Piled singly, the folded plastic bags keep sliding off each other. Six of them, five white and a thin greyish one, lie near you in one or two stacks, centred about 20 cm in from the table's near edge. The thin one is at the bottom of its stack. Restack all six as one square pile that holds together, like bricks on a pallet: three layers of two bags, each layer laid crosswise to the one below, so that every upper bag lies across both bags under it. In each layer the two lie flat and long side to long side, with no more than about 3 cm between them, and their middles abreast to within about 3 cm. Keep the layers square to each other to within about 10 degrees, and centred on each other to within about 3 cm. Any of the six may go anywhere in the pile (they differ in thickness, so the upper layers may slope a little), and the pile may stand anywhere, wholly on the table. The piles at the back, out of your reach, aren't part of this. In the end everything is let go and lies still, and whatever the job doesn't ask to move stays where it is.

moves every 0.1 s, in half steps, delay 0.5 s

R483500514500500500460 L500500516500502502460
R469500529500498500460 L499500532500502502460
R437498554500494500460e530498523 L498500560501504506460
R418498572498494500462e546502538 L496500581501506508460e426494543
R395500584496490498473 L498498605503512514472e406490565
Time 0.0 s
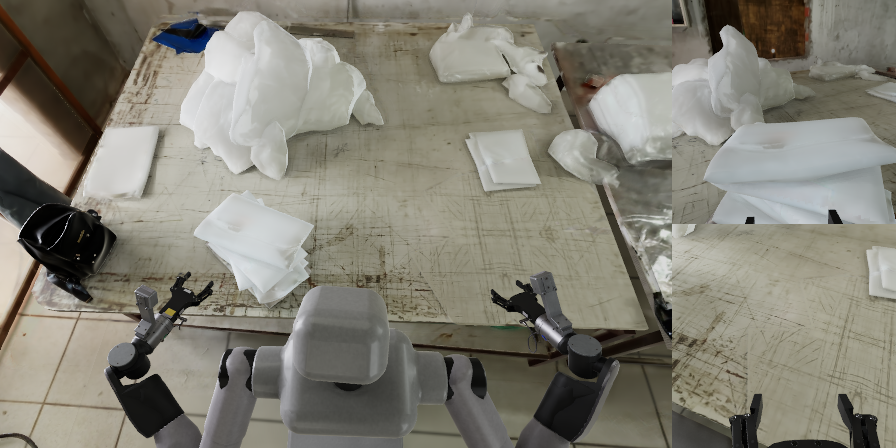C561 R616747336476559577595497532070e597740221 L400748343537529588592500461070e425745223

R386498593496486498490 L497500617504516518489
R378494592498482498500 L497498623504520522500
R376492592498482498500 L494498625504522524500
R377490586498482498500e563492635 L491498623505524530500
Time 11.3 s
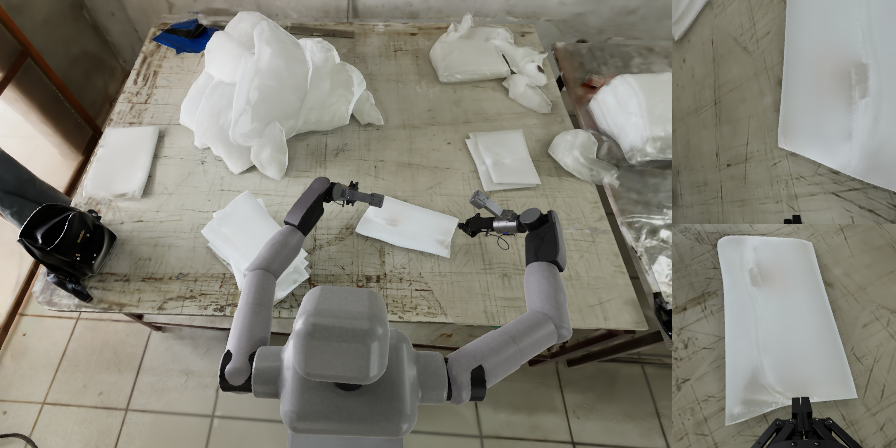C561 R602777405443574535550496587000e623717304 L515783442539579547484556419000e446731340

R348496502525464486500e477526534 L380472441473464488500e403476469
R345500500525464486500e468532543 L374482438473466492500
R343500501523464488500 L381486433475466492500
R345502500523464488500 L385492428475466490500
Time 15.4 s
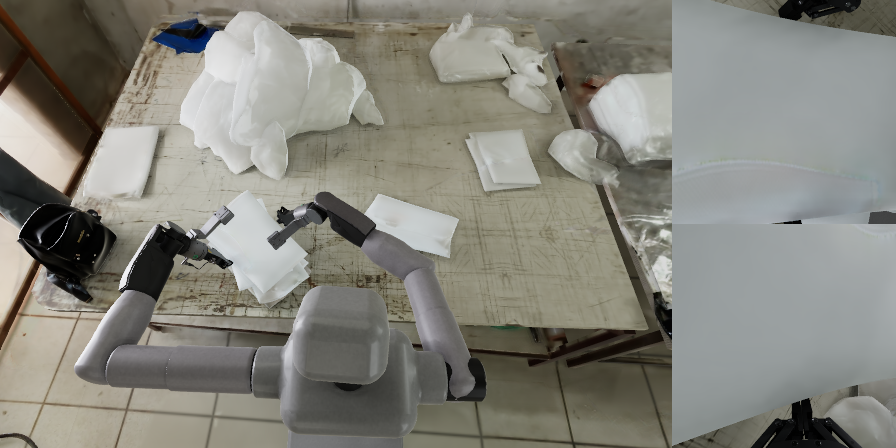C561 R446779407440575529445435553000e549725339 L411780369534593514572484432000e379703280

R489498487 L511494507
R489498487 L511494507
R491498489 L511494507
R489498489 L511494507
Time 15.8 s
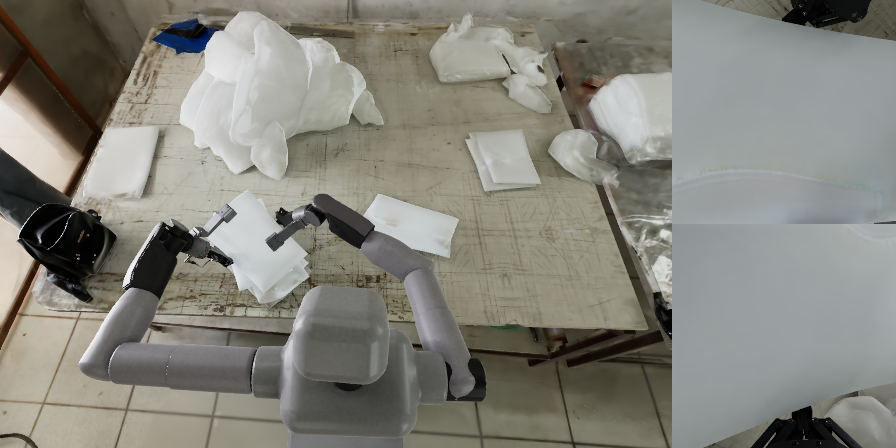C561 R446779407441575531445435553000e550725339 L412781370534593514572484433000e379704281

R489498487 L511494507
R489498487 L509494505
R489498487 L509494505
R489498487 L511494505
R489498487 L511494505
R497486486 L518480502
R507474485 L526468500
R539470482498492502500 L564466492
R564472478498488502500 L595472485
R588480474498486502500 L622478476
R598484471500486504500 L632482474502504498500
R594490473498488502500 L628486474
R582494474498490502500 L614488477504506498500
R568492476498490502500 L599490481
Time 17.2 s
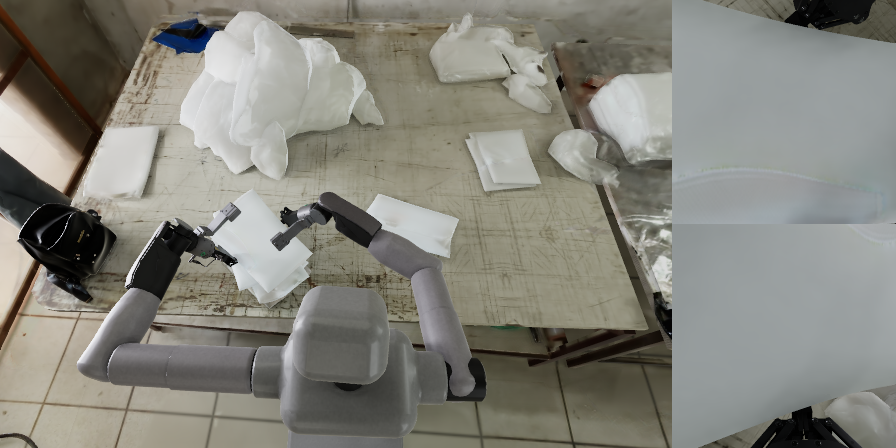C561 R452776406441575529444436552000e557725339 L418777368533593514573484434000e379704281

R562494476498490502500 L591490483
R558494478500490502500e550514475 L583488490
R558498478498490502500e548516473 L583490488504502500500
R562498476498490502500 L587492486
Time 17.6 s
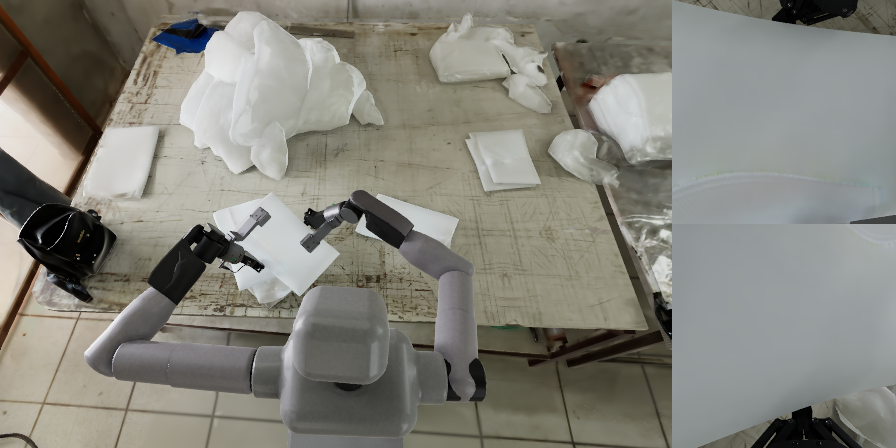C561 R474773402438575524440435547000e578726337 L444775362533593514574483434000e380707285

R568496476498492502500 L593492487
R582496474498490502500 L609492482506500497500
R594498471498486502500 L623494478
R601500468498486502500 L632494476
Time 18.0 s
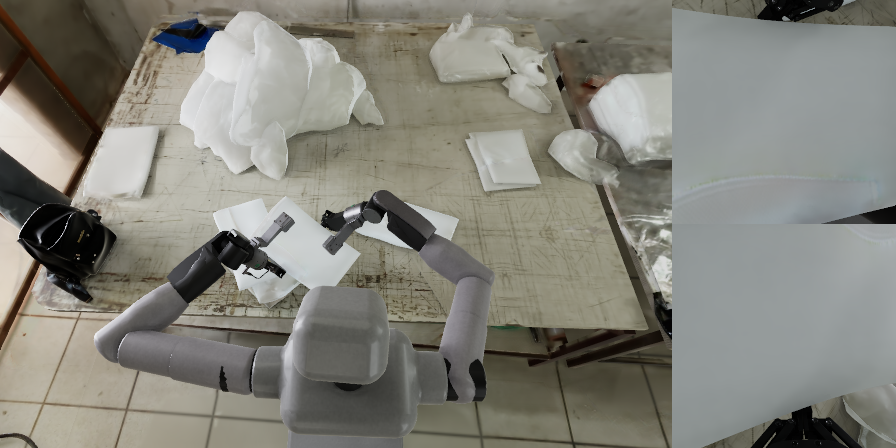C561 R488773399437575520437435544000e590727332 L460775357533594513573483434000e382709293

R605498468498488502500e556502451 L634492475
R605500468498488500500e551502449 L634494475
R603504468498486502500 L634498475504500498500
R604522470498488502500 L629518480e617504591
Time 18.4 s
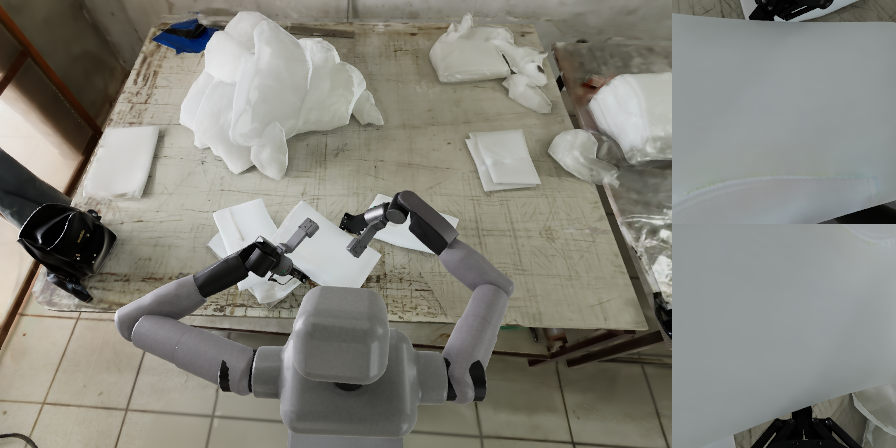C561 R506773396436575516435435540000e601727325 L480775352533593514574484435000e389714307

R602542472498490502500 L625534482e624506577
R588574476498490500500 L604564490
R574596479498492500500 L588588494
R546608480496494502500 L556606497
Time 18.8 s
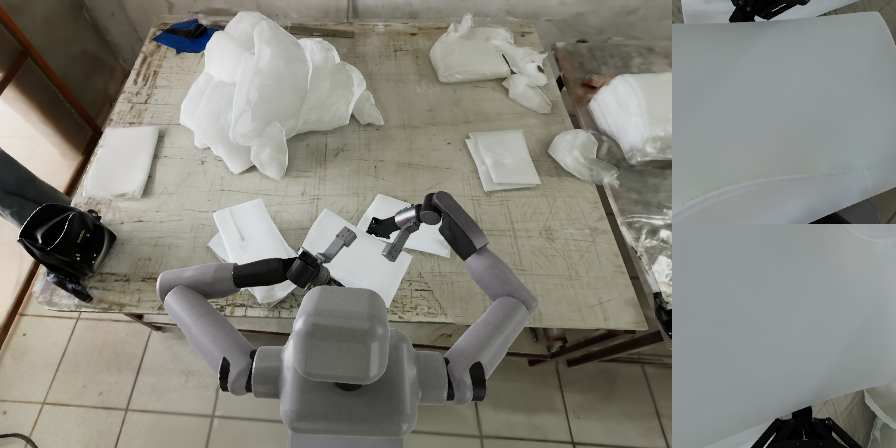C561 R528773391434575510431435534000e611726316 L507775345534593514573483434000e406718327

R524612482 L532608501
R505590486e474552496 L511588505
R497566488 L503566508
R493532493 L499532512e508502501
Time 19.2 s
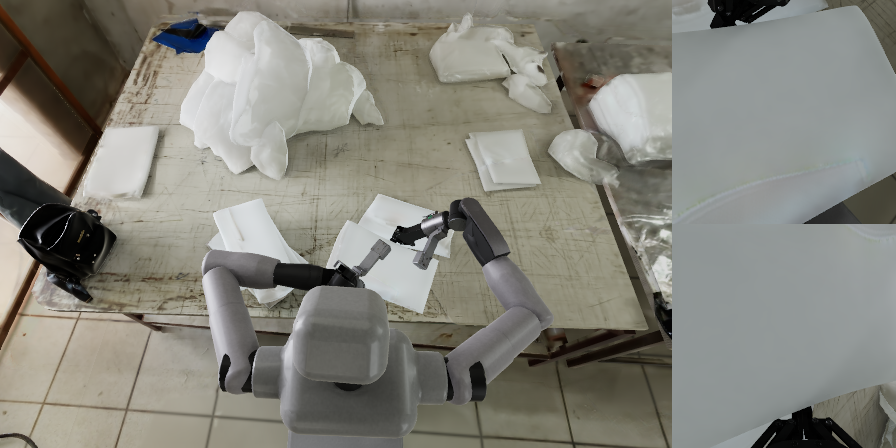C561 R547785387434575507429435528000e615728310 L529787340535593515573483434000e426724338

R493510493 L499510512e505494506
R495500494 L500496516
R495500494 L499496514
R495500494 L499496514
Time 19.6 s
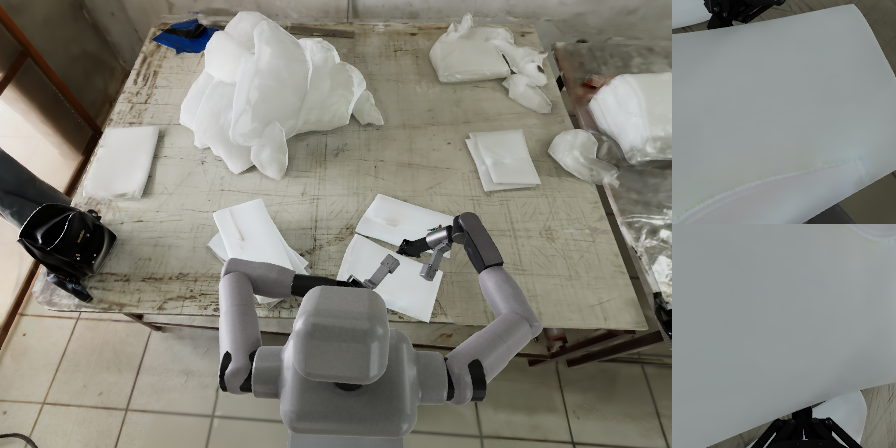C561 R552804386434575506429435528000e613735309 L534805339535593514573483433000e433732337

R495500494 L499496514
R495500494 L499496514
R495500494 L499496514
R495500494 L499496514
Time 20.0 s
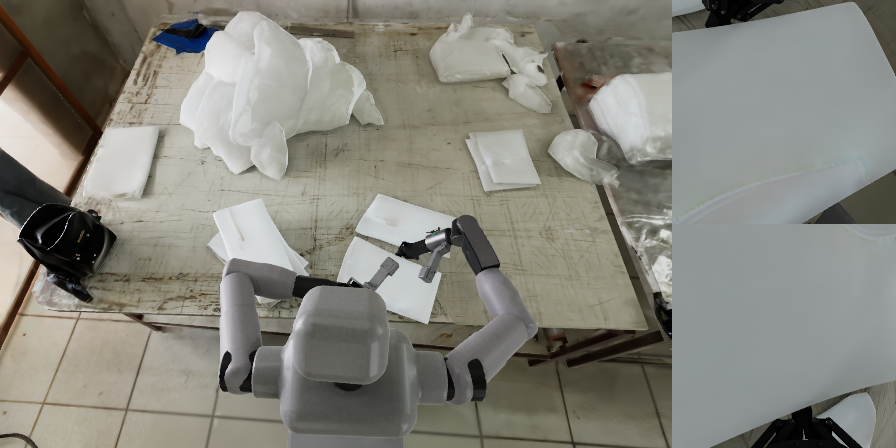C561 R551805386434575505430435529000e611738309 L534807338534593514573483434000e433733337

R495500494 L499496514
R495500494 L499496514
R495500494 L499496514
R495500494 L499496514
R497512494 L500508516
R497524494 L500520516
R497528492 L497524514
R495522492498500500500 L497520514
R495516492e504492502 L499514514
R497510494e507486505 L500508516
R506506501 L497500508
R509500511 L492496501
R505478512 L493484493496476498540
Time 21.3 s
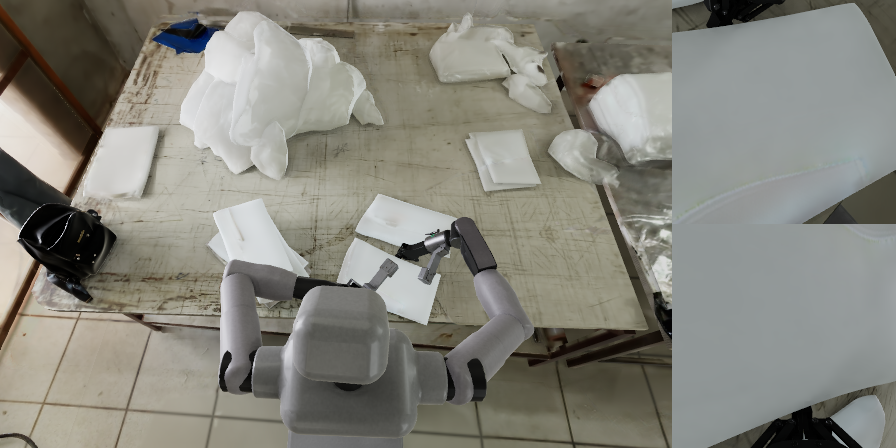C561 R551809386434575506429435529000e610739309 L533811338534593514573483434000e433734337

R505456512 L499476488487456495540
R509440511e524456504 L503482490487456493540
R511434511e526452502 L503494492487460493524
R513458509 L507500505491478495512e506500503
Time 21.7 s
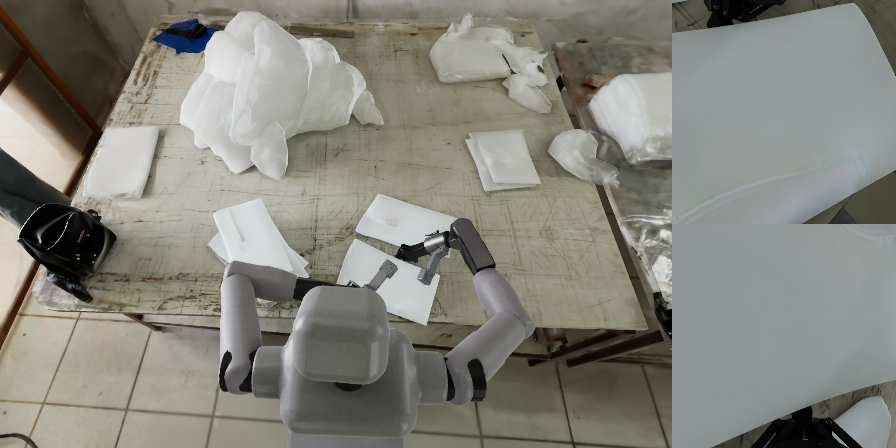C561 R551810386433574504430435529000e611737310 L533812339534593515574484434000e433736336

R509482507 L512500521498494498500e511484513
R506492503 L514500547
R507488505 L521502552
R507486505 L519498552
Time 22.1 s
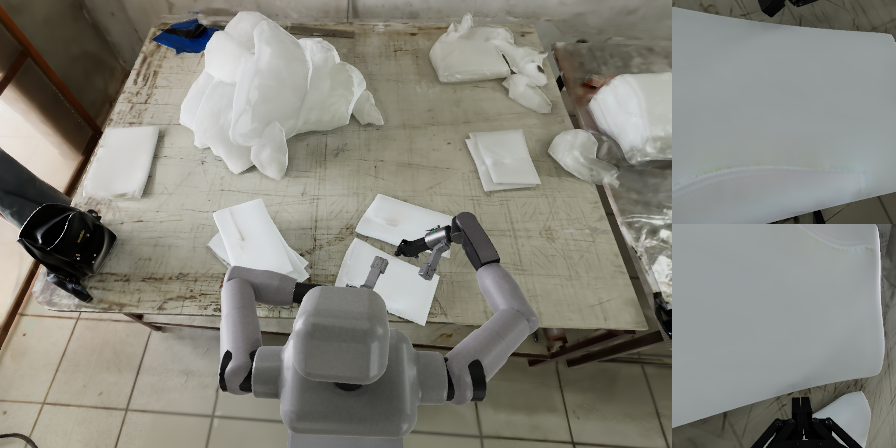C561 R551800387433574504430435530000e612733311 L532809338532593518589477462048e433738335

R506486503 L516498545
R506486503e510480501 L513498533
R507488505e508478501 L510498525
R507490505 L500492498
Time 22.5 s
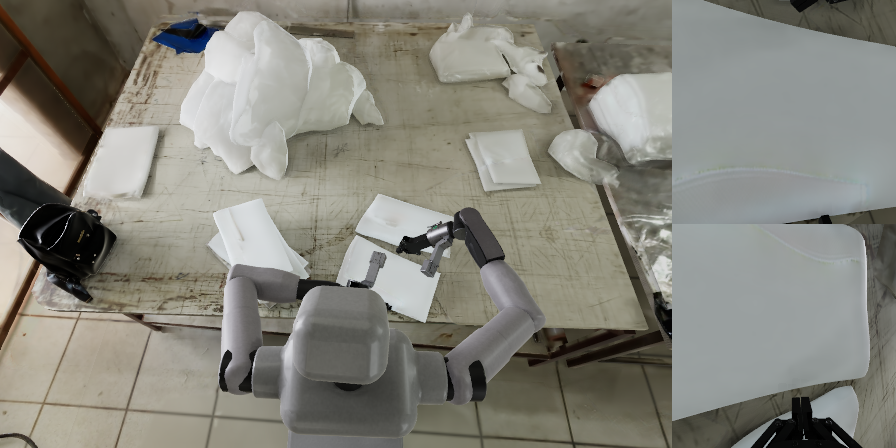C561 R551797387433574504430435529000e614730311 L535809343532593518590476464052e435737335

R507490505 L490488475
R501476506 L487462487500502500460
R497462506502504500500 L487442511500504500460
R477448510502506502500 L468414547506506497460
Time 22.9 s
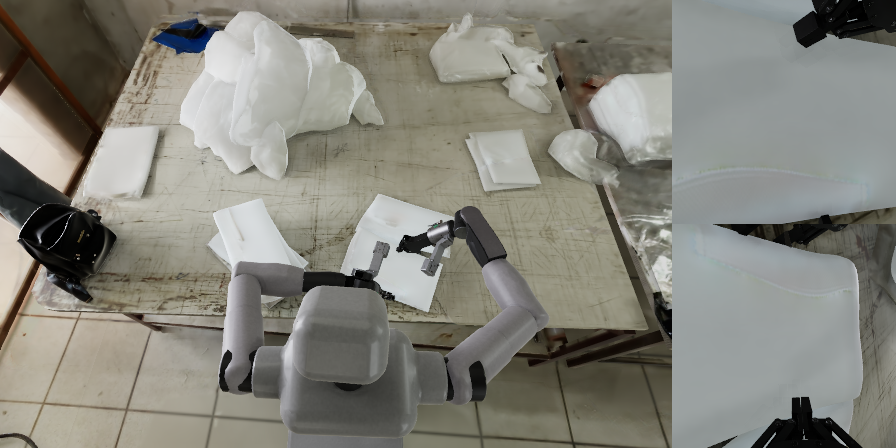C561 R551795387433574504430435529000e615727312 L538809351532593518590476464052e438736337

R463444512500508502500 L445400557510510497478
R439448516502510502500 L416408570512512497494
R423454517502512502500 L400420572512512497500e393456468
R409462515500514504500 L380440572514512497500e385468447
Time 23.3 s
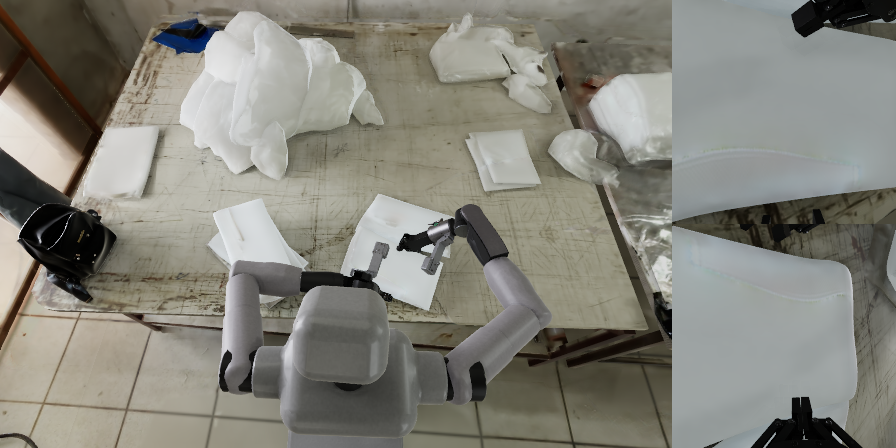C561 R550791388433574505430435530000e616725312 L536802350532593517590476463022e434732337

R405468515500514504500 L378452568516516495500
R403476515501516506500 L367466563516516497500
R403478517503518506500e468532521 L365474559516516497500
R401484515501518506500e462538522 L372482548514516499500
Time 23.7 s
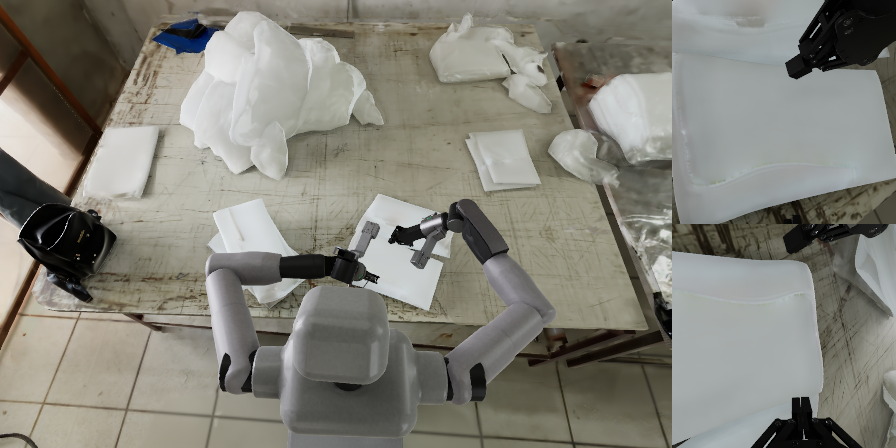C561 R539781391432573510434434535000e615723313 L521785362536591520585477453000e419723335

R399486512499518508500 L381490537512514499500
R399490514501518508500 L390496530510512497500e451488426
R399490516501518508500 L392500526510512499500
R401494513499518506500 L388500523510514499500
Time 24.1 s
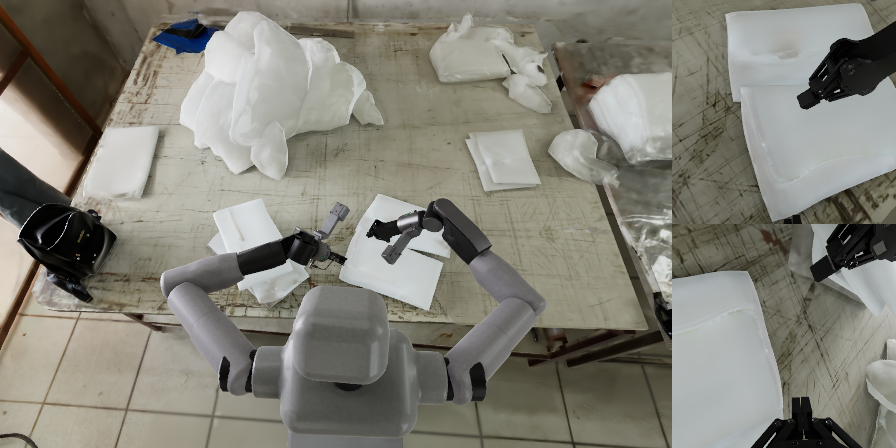C561 R519777394432571519441432543000e611725318 L497777374543587525576480439000e399717321

R401496513501518506500e432538524 L381500521512516497500
R399496514501516506500e424540523 L363502517514516497500
R397498514499516508500 L352504512514516497500
R399498517499516506500 L346506506512514499500
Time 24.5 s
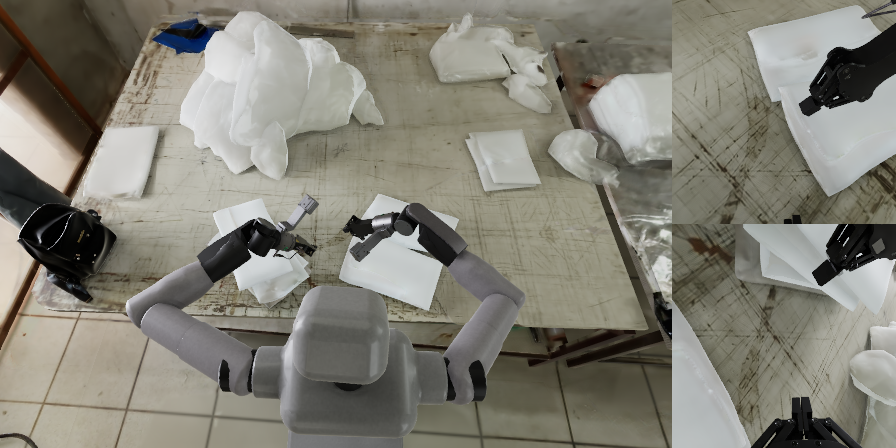C561 R502775397432567528451429550000e603731322 L478775380547584527569484429000e388713308

R401500515498514504500 L346506502512514499500
R403502515500510504500 L347508496510512499500
R405504517500510504500 L345512492508510499500
R421510515500508502500e420508507 L356516489506506499500
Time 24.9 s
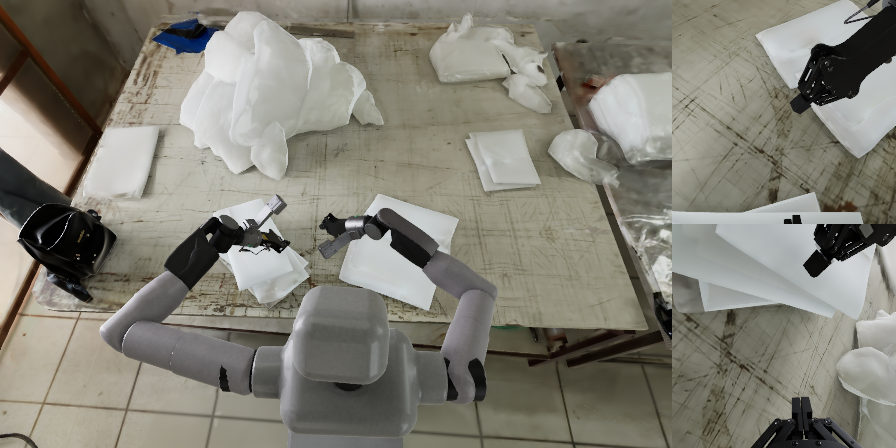C561 R479774401433564538462427556000e587737328 L450774384555579528555491417000e382708293

R433512512 L364520487504502500500
R457518510498504502500 L402528485502502500500
R475522508 L433532490e503520508
R493516507 L473522494e502518504
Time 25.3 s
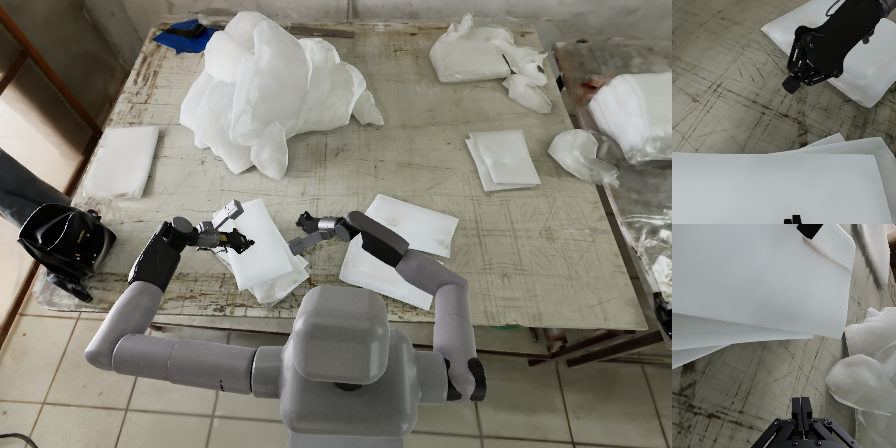C561 R459775404435562543469426560000e571739332 L421774384560575528544498410000e380705286

R500508504 L490510497
R505500506 L502504496
R504500504
R502500504
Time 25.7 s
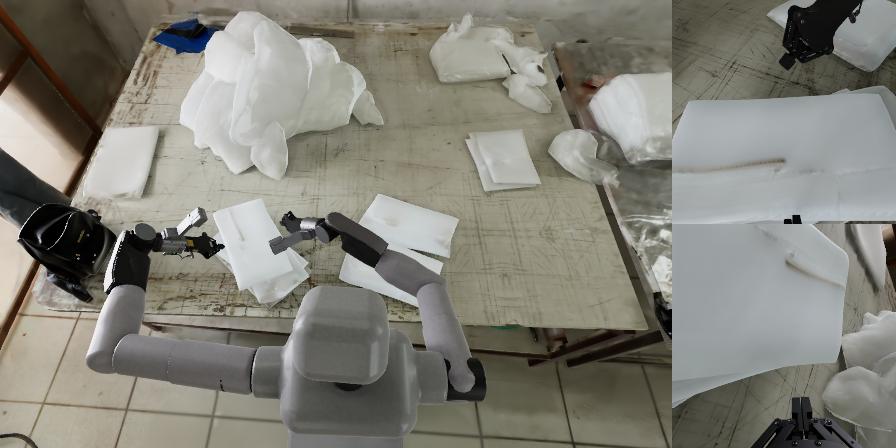C561 R449778406435561544471426561000e560740333 L401779382560574528542500409000e380706286

R502500504
hold
hold
hold
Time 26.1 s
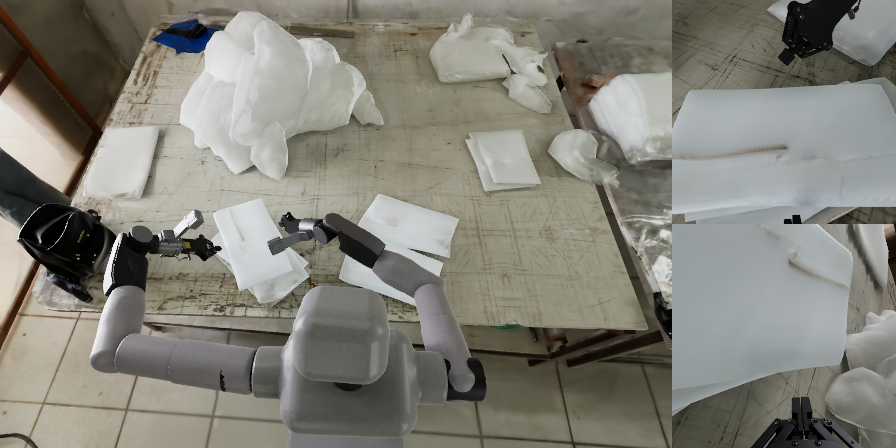C561 R448779406435562545471426561000e559741332 L400780381560574528543500410000e380708287

R498520498 L500522502
R496542496 L502544502
R483550486 L516548504
R472542483 L527540510
R468522481 L531522511
R470510483 L531510509
R491490489 L525492506500502500500
R505478487 L527476506
R541472484e557494507 L559470509502508498500
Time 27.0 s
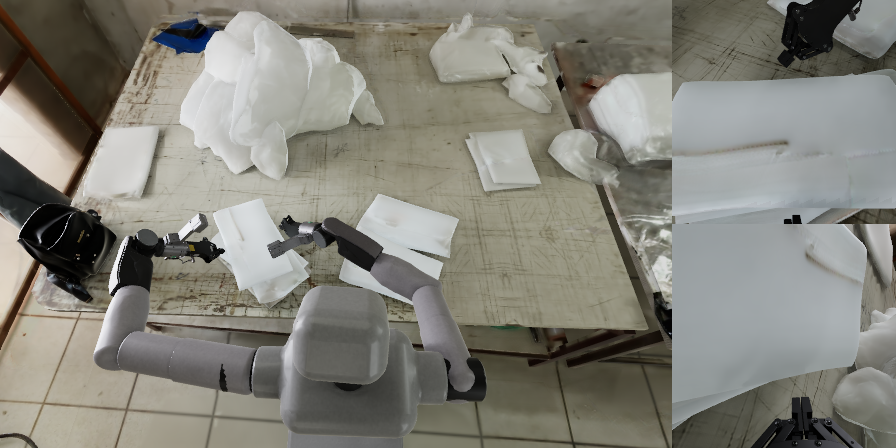C561 R446786405435561545472426561000e557743331 L402787383560574529543500410000e381710289

R571474481500500502500e586498500 L587474512504510498500
R603484480 L618478511504512498500
R616490473 L628484510502514498500
R624496474 L638484511502514496500
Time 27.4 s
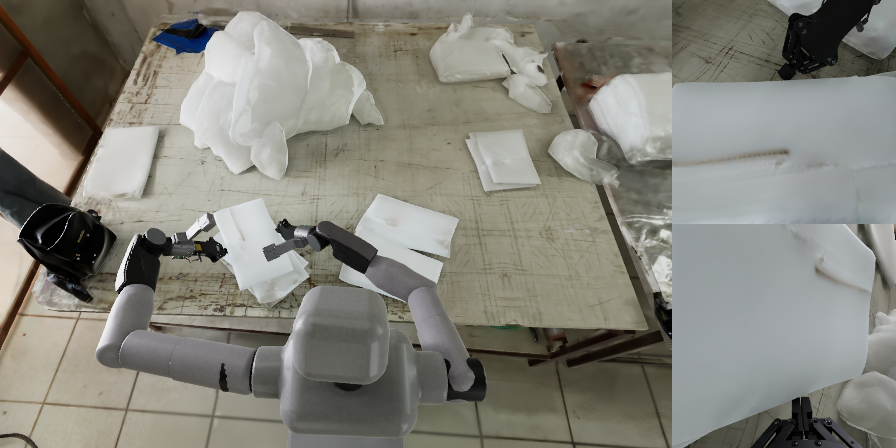C561 R445787404436562546472426561000e556743330 L405788384559575528543500410000e381710290

R624498474498500500500 L638486513502514496500
R624500474e601508440 L638488511502514496500
R624500474e594506433 L638490511502514496500e522544542
R624502472498500502500 L639490509502514498500e529550548
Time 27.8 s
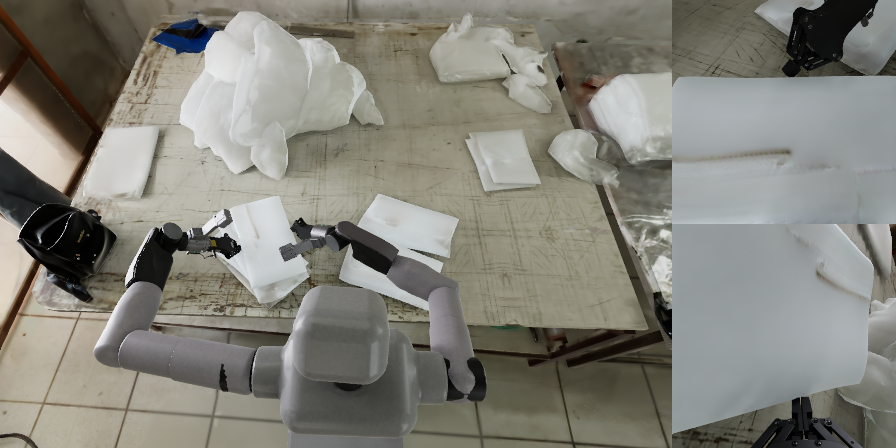C561 R465782402437562547473426561000e575743328 L424784385560576525538500407000e381710291

R626504474 L643492509502514496500
R624502474500502500500 L643492507502516496500
R626502474 L643490509502514496500
R624502472 L645492506502514496500
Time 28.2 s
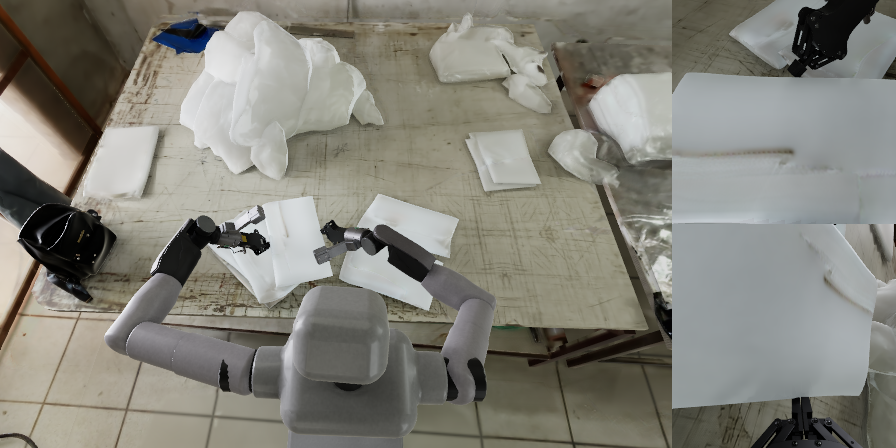C561 R488781399437562547473426561000e594743320 L445784387562576521532500405000e384714297

R624504474498500500500e555470423 L647492504502516496500
R624502474e547468425 L645492506500514496500e576548565
R622506472498502502500 L645494506500514496500e586548564
R624508476 L651492504499514494500
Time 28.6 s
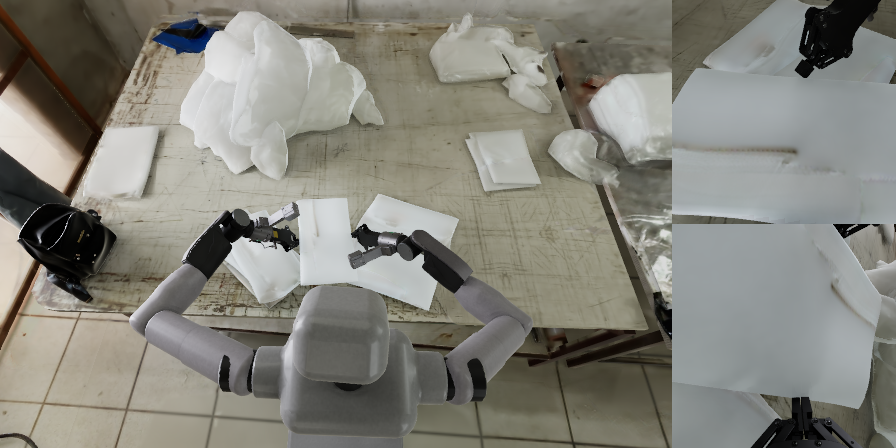C561 R518781395438562549474425561000e613737304 L473784390563576516524500403000e392724309

R624508474 L649494502500514496500
R622510476498502500500 L649496502500514496500
R620512477 L649500502500516496500
R618516477e511474467 L647506502500516498500
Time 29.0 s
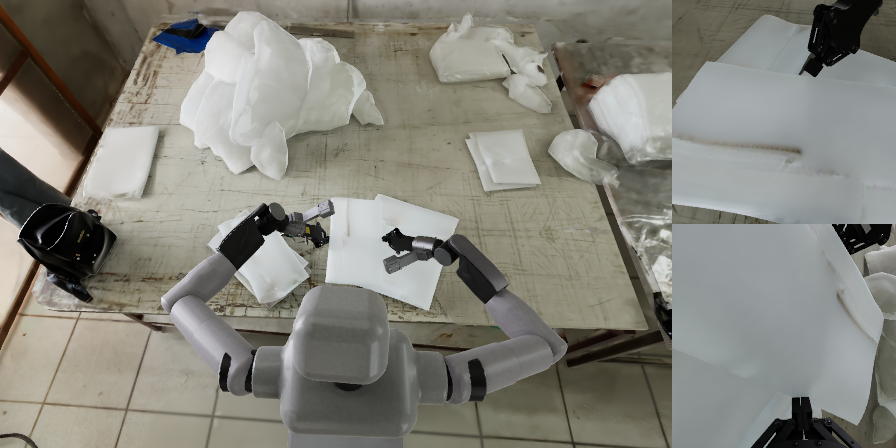C561 R544781391438561549475425561000e624729290 L500784393564576511516501401000e406730322

R617518479e506486475 L647510500500514498500e630508534
R605530480498504502500 L634518495500514498500e626508520
R595538483 L624524494498512496500
R559540488 L586530494498508496500
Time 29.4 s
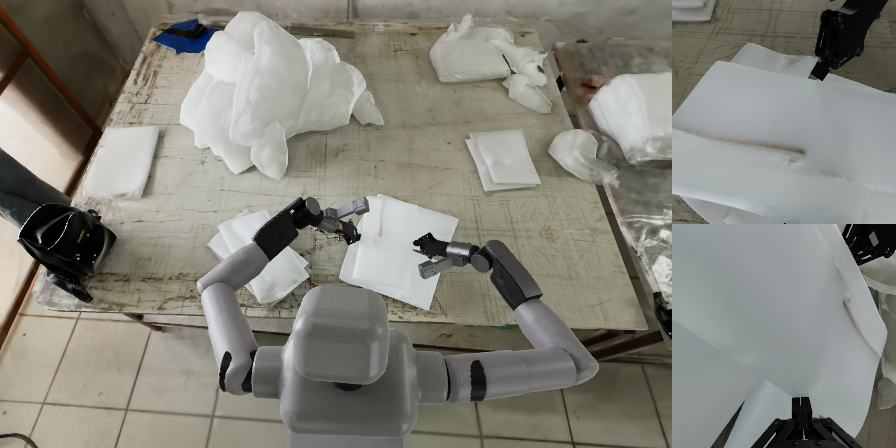C561 R570783387439562550475426562000e630719281 L526785395566575506509500400000e425735333

R529542493 L555532491498506498500
R500524496 L526520494
R492508497 L517504490
R488498499 L513496491
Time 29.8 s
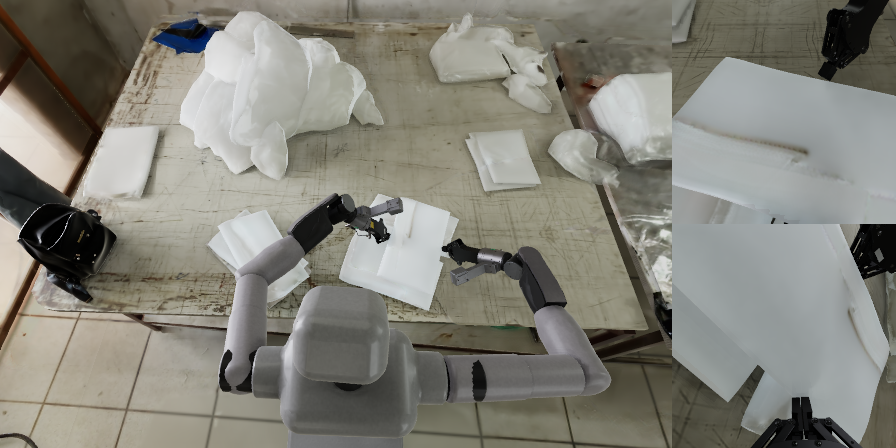C561 R591786384440562551476426562000e631716277 L548789397566575502502501400000e445735338

R488498499 L513494489
R488498499 L513494489
R488498499 L511494491
R488498499 L511494491
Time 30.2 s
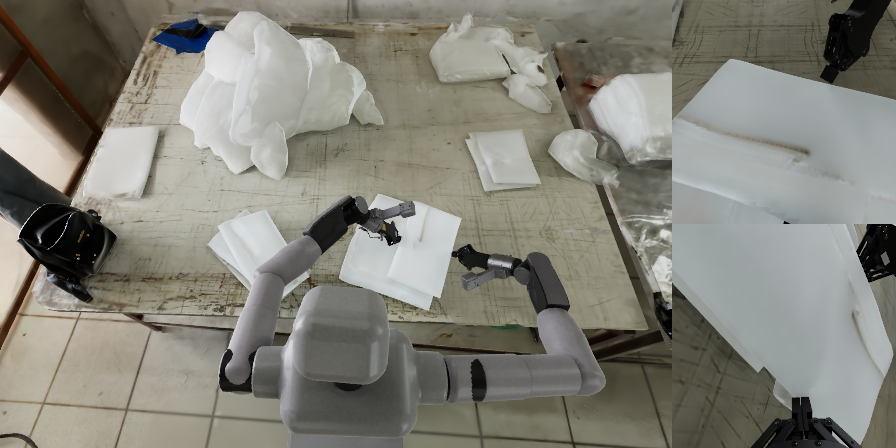C561 R599793383441563551476426563000e631719278 L556795397566575500500500400000e456735338

R490498499 L511494491
R490498499 L511494491
R488498499 L511494491
R488498499 L511494491
R490496499 L511494491
R490496499 L511494491
R490508499 L511506491
R488520499 L511518491
R488524499 L511522489
R488520499 L511518491
R490512499 L511510491
R490508499 L511506491
R497502494 L501502494
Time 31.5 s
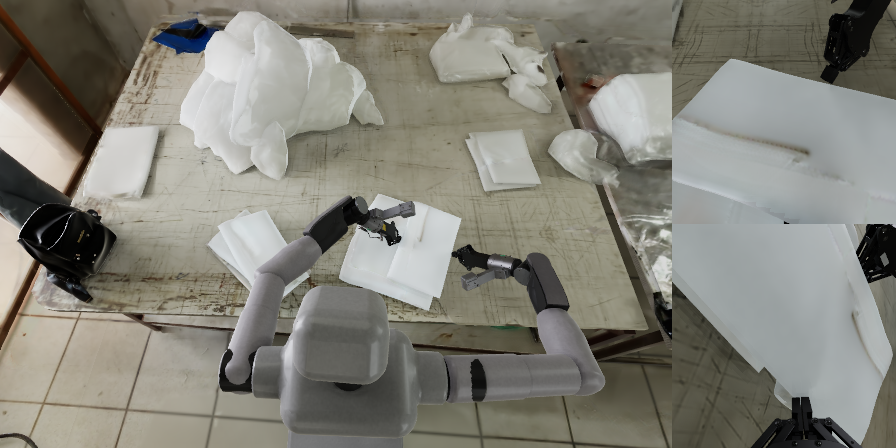C561 R599795383441563551476426563000e630720278 L556797397566575500500500400000e457735338

R505498491 L492498497
R519494486 L480492502
R533490487 L471490511
R527464491 L461470510
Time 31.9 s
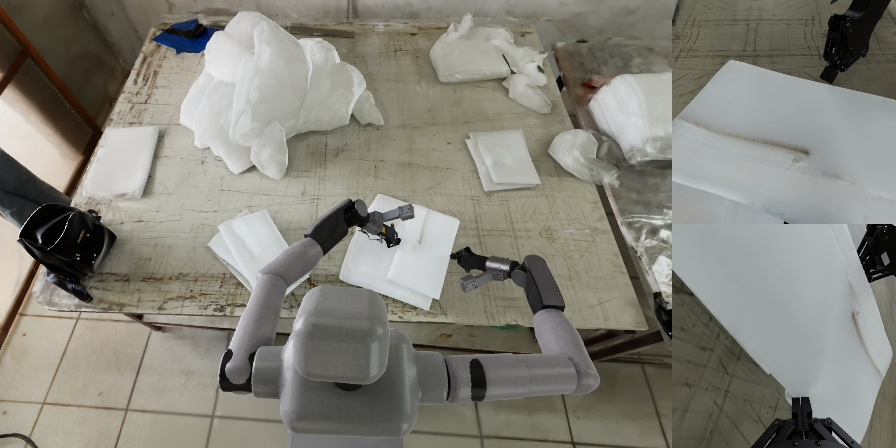C561 R599798383441563551476426563000e630722279 L556799397566575500500500400000e457736338

R512436497 L456452500500496502500
R467434507500500496500 L423446491501492506500
R429444513499498494500 L392452484501490510500
R383466513500496496500 L368468482501486514500
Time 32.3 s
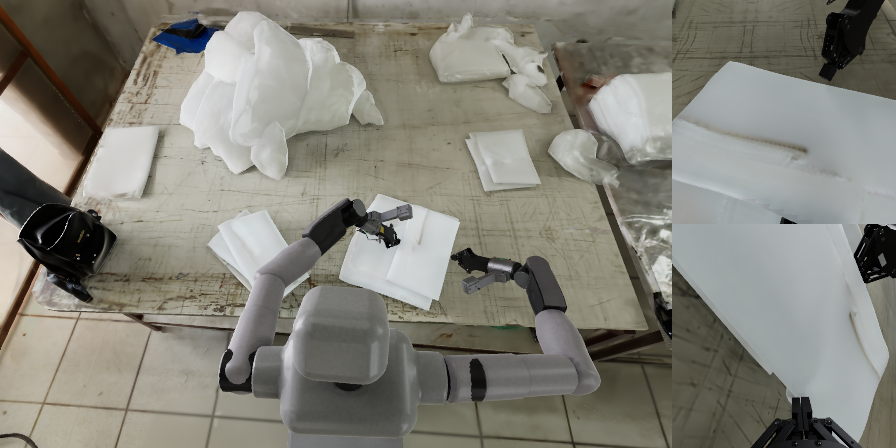C561 R601796381439561550477426562000e630720278 L554798397567575499498500400000e453736338

R365486519499496494500 L363476477501484514500
R349496518500494496500e484564522 L359484475501482516500
R347494520500496498500e475582530 L357490475500482518500
R347496518498496498500 L359492475500480520500
